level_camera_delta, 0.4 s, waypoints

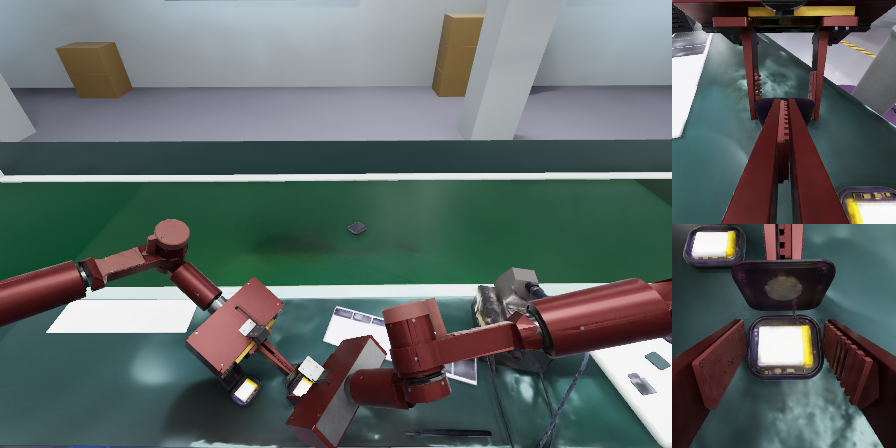R -60 595 266, -54 77 35, 54 0 84, 49. L -94 566 288, 75 47 -46, -53 1 -85, 0. Base. Camera 612, 0 63 78, 100 0 0

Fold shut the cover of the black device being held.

R500500500500500500457 L510501494500500500500 B500500500
